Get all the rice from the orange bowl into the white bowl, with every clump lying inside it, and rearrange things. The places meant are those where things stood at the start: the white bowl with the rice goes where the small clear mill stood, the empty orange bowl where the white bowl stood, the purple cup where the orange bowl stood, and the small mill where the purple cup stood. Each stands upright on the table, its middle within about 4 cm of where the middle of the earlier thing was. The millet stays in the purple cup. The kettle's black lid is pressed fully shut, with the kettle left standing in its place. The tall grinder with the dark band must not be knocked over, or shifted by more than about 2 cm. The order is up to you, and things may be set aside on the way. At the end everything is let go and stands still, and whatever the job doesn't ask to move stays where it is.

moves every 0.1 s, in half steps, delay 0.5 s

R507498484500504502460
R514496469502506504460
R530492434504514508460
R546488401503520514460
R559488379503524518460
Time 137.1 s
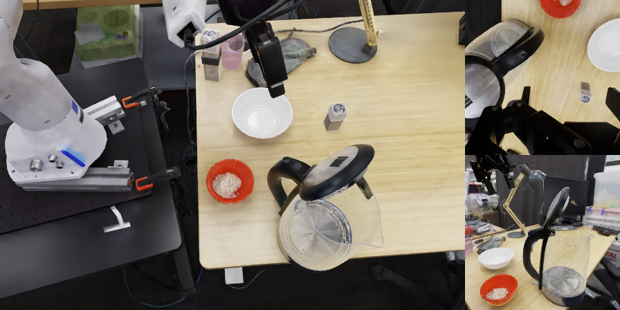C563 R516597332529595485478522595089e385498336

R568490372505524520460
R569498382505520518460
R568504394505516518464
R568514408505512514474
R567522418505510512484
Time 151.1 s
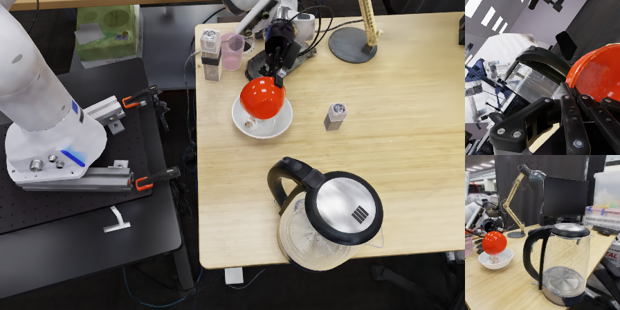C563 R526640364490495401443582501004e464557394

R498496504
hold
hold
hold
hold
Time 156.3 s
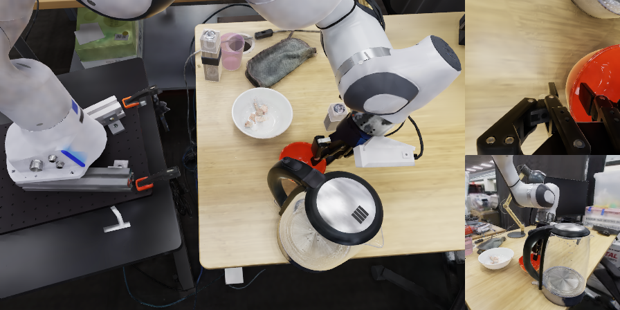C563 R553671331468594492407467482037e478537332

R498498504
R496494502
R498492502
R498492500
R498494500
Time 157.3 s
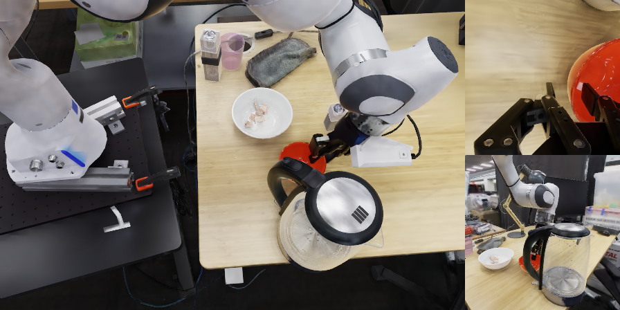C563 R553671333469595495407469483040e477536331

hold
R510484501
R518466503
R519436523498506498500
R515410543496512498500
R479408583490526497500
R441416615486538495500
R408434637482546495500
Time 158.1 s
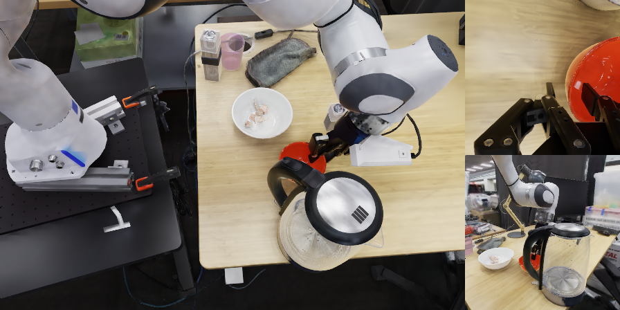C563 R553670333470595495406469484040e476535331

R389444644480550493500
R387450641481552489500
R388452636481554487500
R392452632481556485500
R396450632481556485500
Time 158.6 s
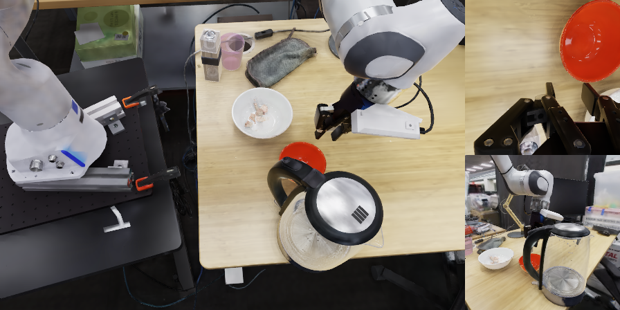C563 R553658345473596495404473498040e471527336

R400450634481556485500
R404450636481554485500
R408452639481554485500
R411452641483554485500
R415452641483556485500
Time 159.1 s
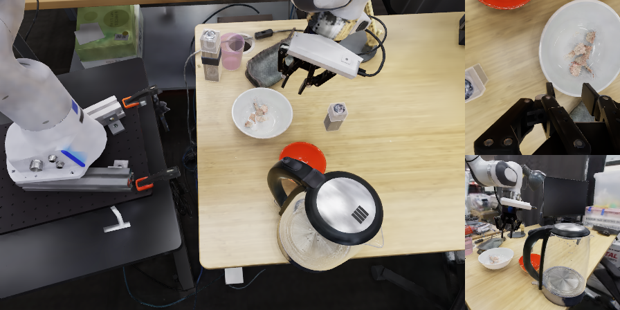C563 R534650374477597492408481534040e458514348

R415452641483556485500
R422458632483552487500
R425462622483548489500
R442486591484538493500
R458508564484530495500
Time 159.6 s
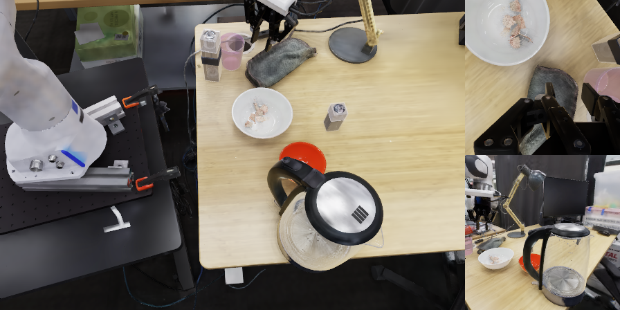C563 R516642402483598487424495565040e446507357

R480526529488518499500
R498538506490510501500
R510538497492504502500
R516534495494500500500
R518524499
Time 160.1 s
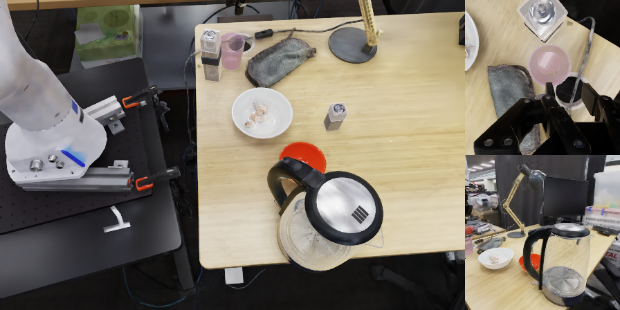C563 R500637426487598485447506585040e439506364

R520516501
R520510503
R520506503
R520506501
R520506501
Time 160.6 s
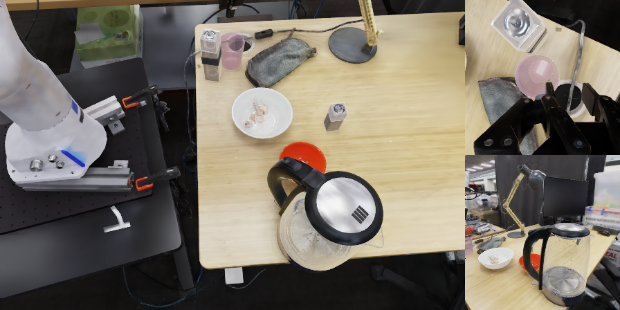C563 R496642427485597483454508588040e440507366

R518506503
R514506507
R510504509
R504502506
hold
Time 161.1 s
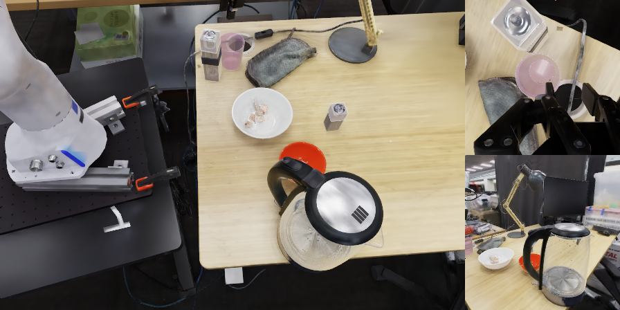C563 R496643427486597482453509588040e441508366

hold
R496496498
R496496496
R496496496
R496496496
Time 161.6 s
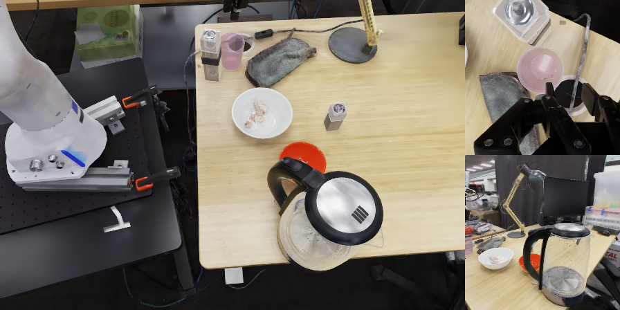C563 R499644428487597482453510588040e443509367

R496496496
R496496496
R496496496
R498496496
R498496498
R498496498
R500496498
R500496498
hold
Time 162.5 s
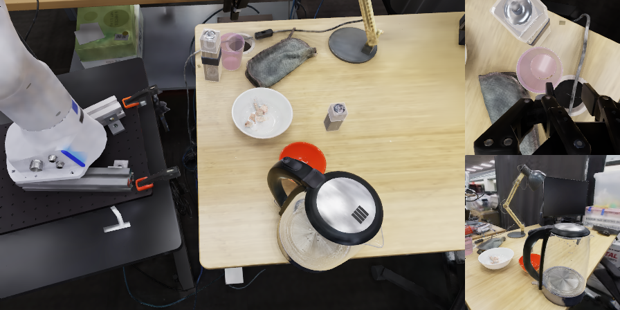C563 R498644428487597481453510588040e443509368

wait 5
R494516496
R490532493
R485560487
R485586485
R489600487
R490606491
R494590498
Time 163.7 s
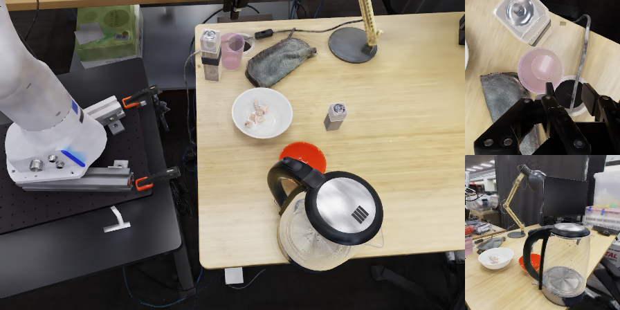C563 R498644427486597481453511588040e443509368

R498572502
R502554506
R504540506
R504530508504500496460
R504522508502500496460
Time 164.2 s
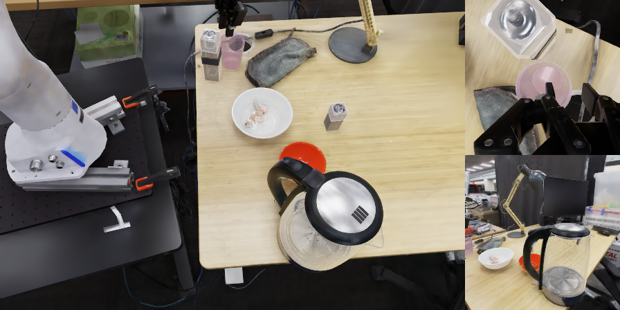C563 R495655423485597480453511587040e446511369

R503520510502500496463
R503518510504500496473
R503518510504500496483
R506518508504500496493
R502518506502500498495
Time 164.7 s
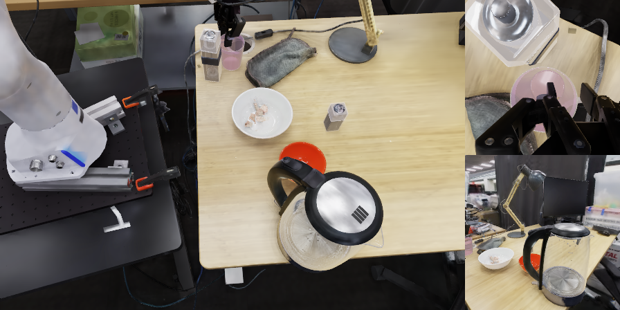C563 R494662422485597480453511587032e449514371

R502518504
R506500504
R508484504
R512462505
R516438505
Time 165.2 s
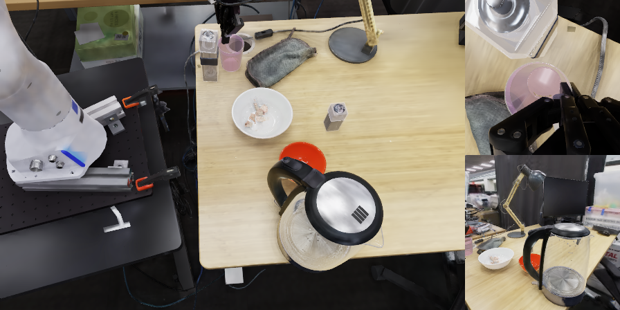C563 R494662423486597480453511587004e449514371

R516430503
R512426499
R504436494
R500448494
R496462496502500508496
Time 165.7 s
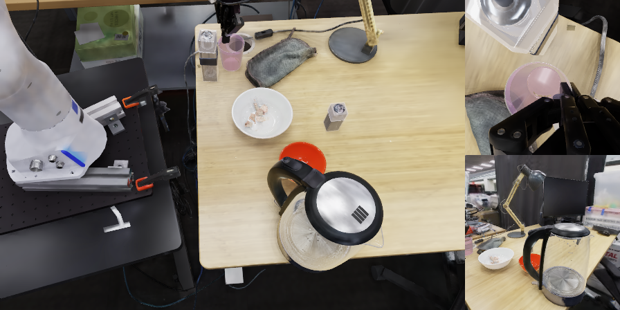C563 R495661423487597480453511588004e448514371

R494470496502500508496
R492476496502500508496
R490478495502498508496
R490478495502498508496
R490478495502498508496
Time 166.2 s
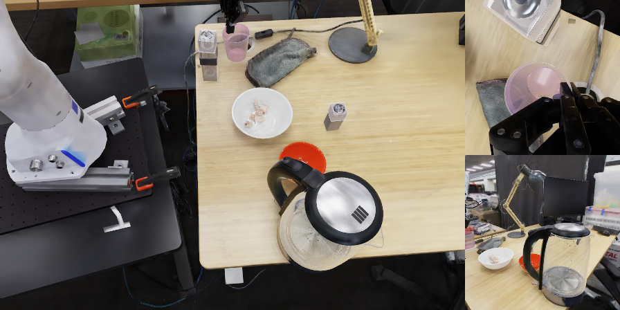C563 R498654424490598481453513588004e445511369

R492478498502500508496
R494484500
R498490502
hold
R500502504
R500504502
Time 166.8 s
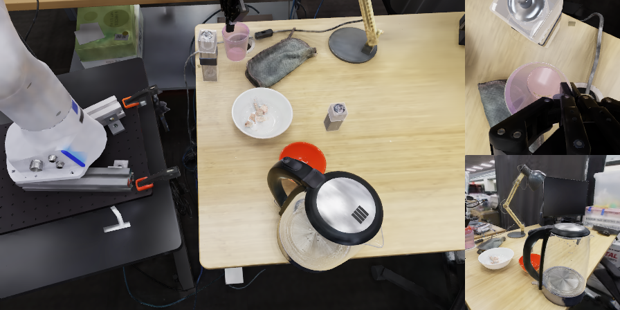C563 R498652423488597481453511588004e445510369

R500504502
R502504502
R502504502
R502504502
R502504502
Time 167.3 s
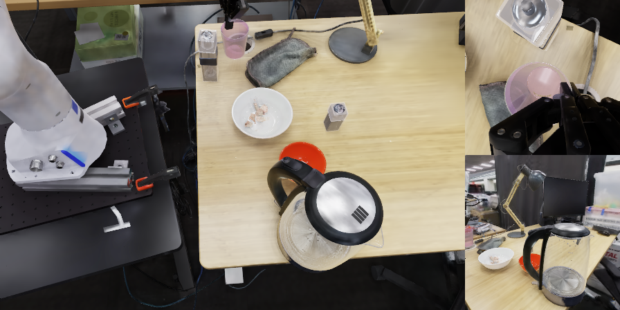C563 R497650423486597481453510588004e444509367

R502504502
R502504502
R502504500
R502504500
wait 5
R504484492
R509468485
R533460450
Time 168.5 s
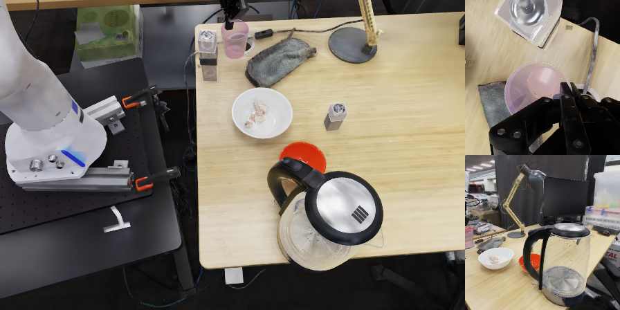C563 R497650423486597481453510588004e444510367

R553454415
R574464376
R583474353
R576486336
R564492330
R544494326498494498496
R533494324498494496496
R511492322498492494496
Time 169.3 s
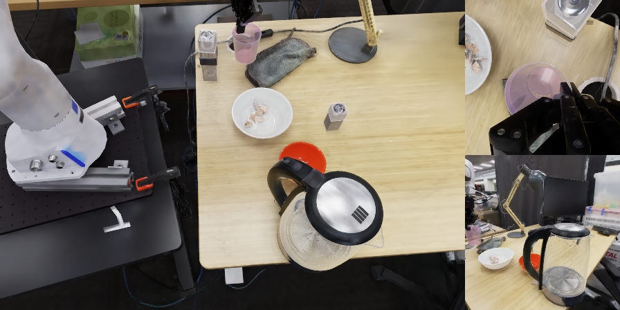C563 R507646413485597482454510588004e445508363

R495492321500492492496
R467492324501492490496
R444492326501492490496
R418490335501492490496
R399490344500492492496
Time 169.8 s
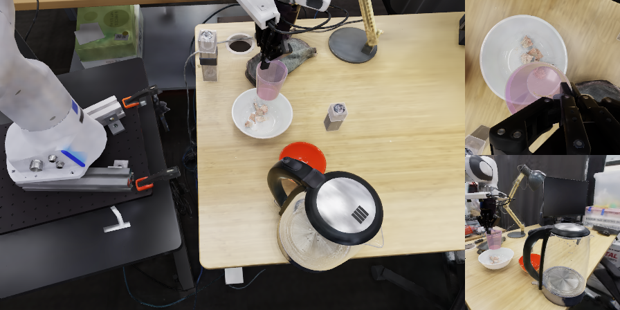C563 R520646381482597482456509589004e447507354

R386496355501492490496
R380506363501492490496
R393530387501492490496
R407550410501492490496
R439562448501492490496
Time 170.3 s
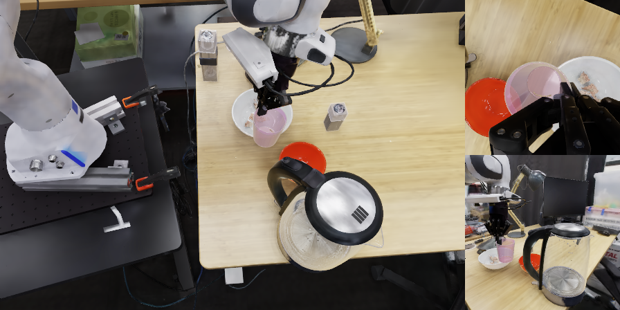C563 R515647348482597482456509589004e441503345

R463566476502492492496
R484558495502494494496
R496550502500494494496
R502538502500496494496
R504530500498496494496
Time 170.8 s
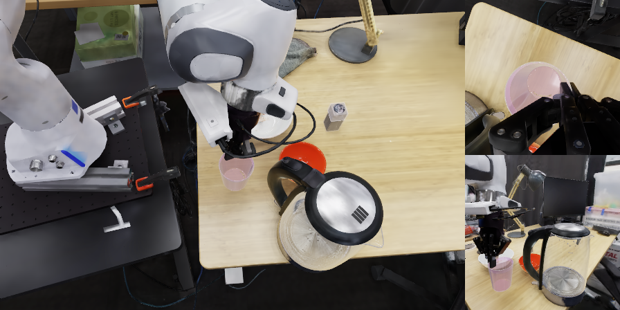C563 R497653324483597481456510589004e433499339

R508522500498498494496
R508522498498498494496
R508522498500498494536
R510522499500498494536
R510520499500498494534
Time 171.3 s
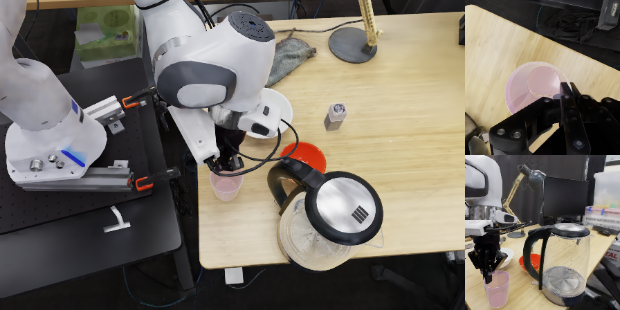C563 R493662322483597481453509588004e439501338

R510514499500498494524
R510508499500498494515
R508504500500498494505
R508504500500498494500
R506502500500498494500
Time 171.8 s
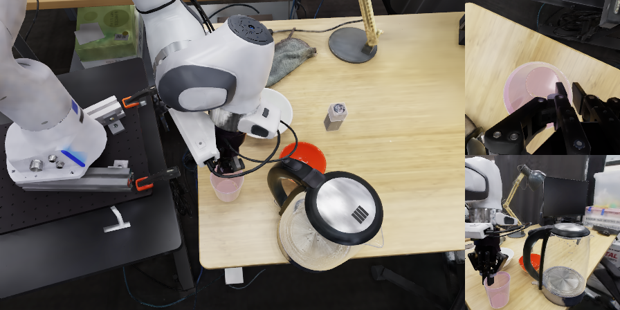C563 R493663322484597481454509588020e441502338

R504502500498498494500
hold
R496502502
R494502506
R496500506
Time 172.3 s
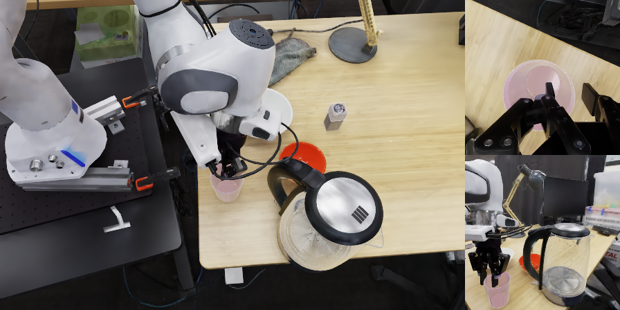C563 R494664322484597482454509588040e442503338

R498498504
hold
hold
hold
hold
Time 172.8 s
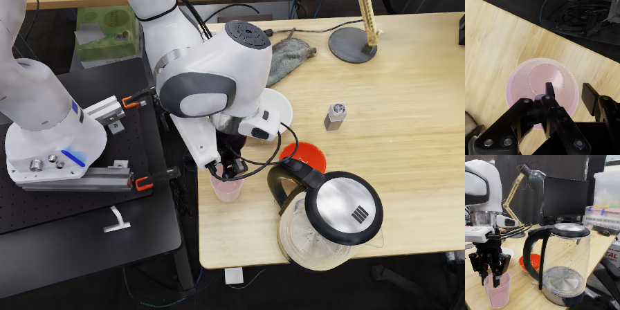C563 R494665322487597481453511588040e443503337

R502478504
R504458508
R526426528502502500530
R543398545504506500530
R584400573508512498527
R617412593510516495518
R638434600512518495508
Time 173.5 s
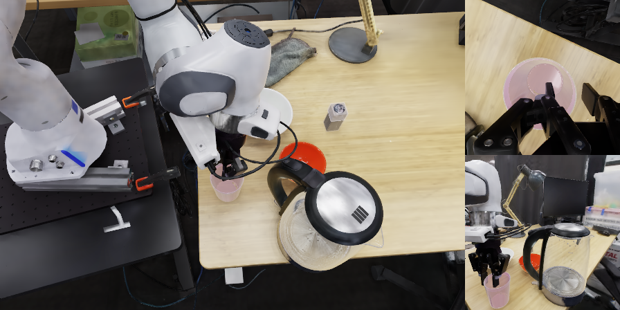C563 R495665322487597481453511588040e442503338

R648454603512520497500
R656466598512524499500
R665478594514526499500
R671484590514526499500
R675486587514526499500
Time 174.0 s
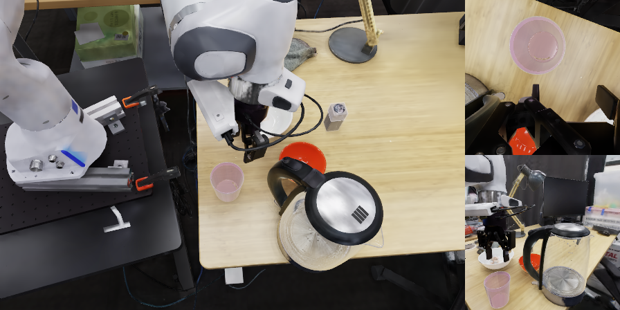C563 R508650332492598484460511591070e435500340

R673490581514526499500
R672492578516526501500
R642518567514522503500
R617540557514516503500
R573560544510510507500
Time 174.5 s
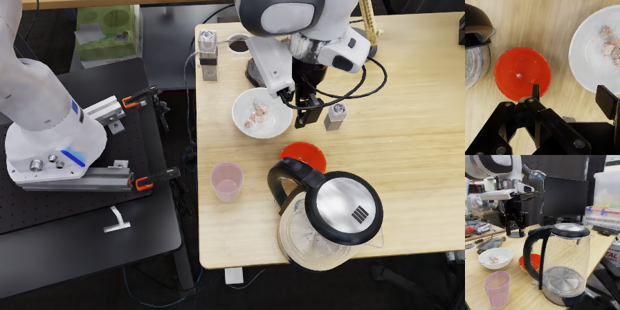C563 R536641347498600491474508596070e444504344

R540568534510506507500
R518556527508504508500
R511542525508504506500
R511524525508502504500
R511514525508502502500
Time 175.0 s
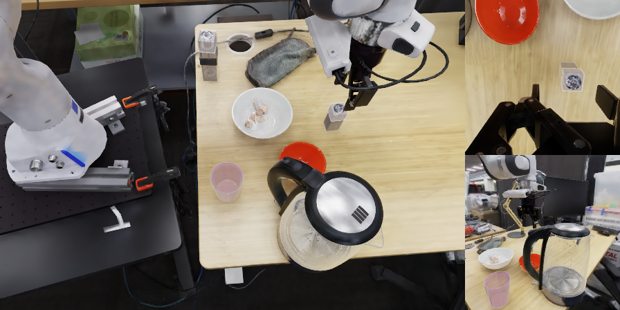C563 R563639356503600496487504599070e458513346

R509510525508502502500
R507508524508502502500
R507510524508502502500
R507510524508502502500
R505510520506500502500
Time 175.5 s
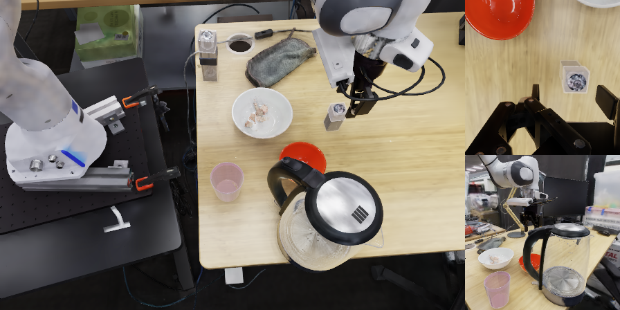C563 R565647357501600496488504599070e464519347

R503508512
R502504504
hold
R498498496
R496496496
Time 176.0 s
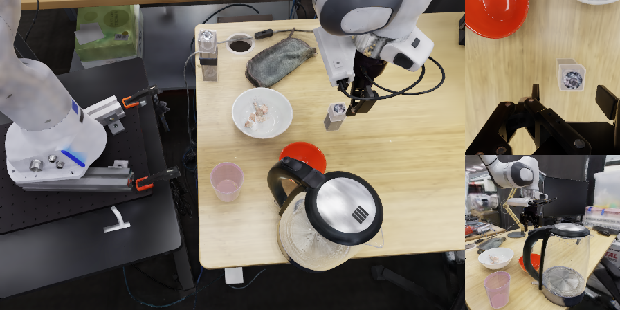C563 R566648359501600498490502599070e465520347

R494496496
R494496498
R494496500
R496496500
R496496500
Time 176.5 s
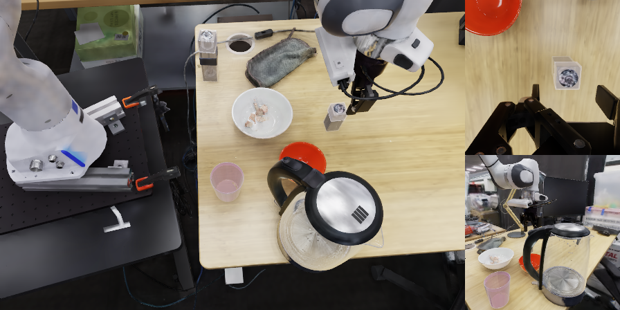C563 R567649360500600499490501599070e466521347

R498496500
hold
hold
hold
hold
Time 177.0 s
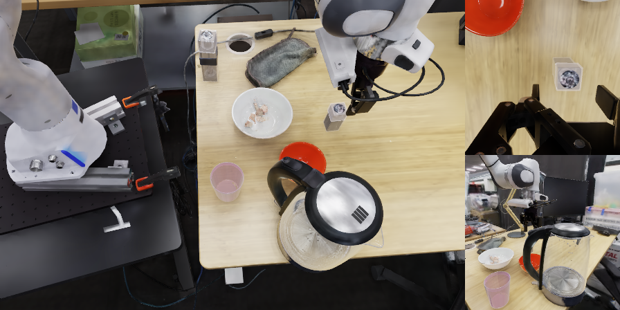C563 R567649360500600500489500599070e466521347

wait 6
R496520504
R495538510
R495566510
R499588510
R506592508
R512584507
R516566505500502494500
R518548505500502494500
R520530505500502494460
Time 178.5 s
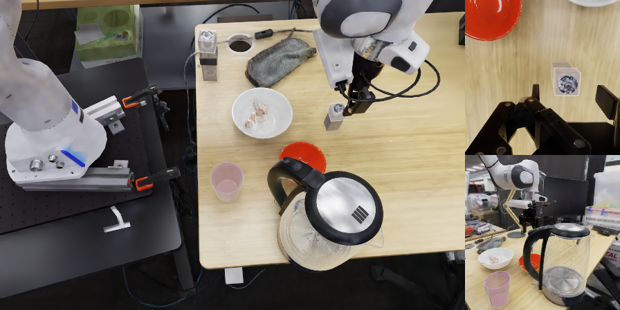C563 R565651360498600500489500599070e467522347

R522520505500502494460
R522516505500502494460
R522516505500502492460
R522516505500502494460
R520518505500502494462
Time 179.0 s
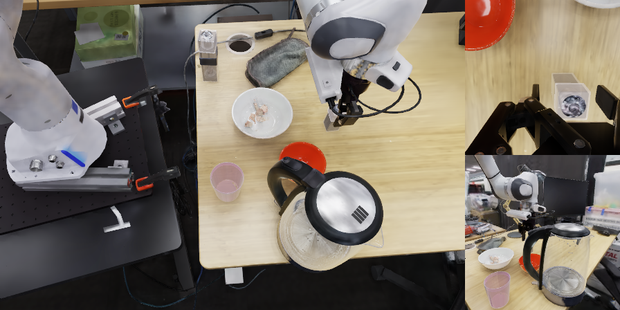C563 R563662360497600500489500599068e471526348

R518518505500500494462
R514518503500500496462
R508502504
R500500500
hold
